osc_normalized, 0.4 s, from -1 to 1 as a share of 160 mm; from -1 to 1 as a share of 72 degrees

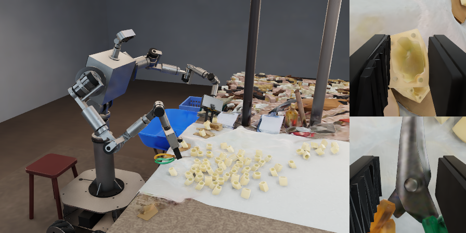R 456 -230 81, 28 17 -94, 54 -84 1, 37. L 499 254 111, 2 -71 -70, -86 -37 36, 23. Camera 967 -1676 858, -32 88 -34, 94 34 0

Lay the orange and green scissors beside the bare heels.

[-0.037, 0.298, -0.122, -0.001, 0.001, 0.213, 1.00, 0.022, 0.288, -0.139, -0.022, 0.028, -0.111, 1.00]
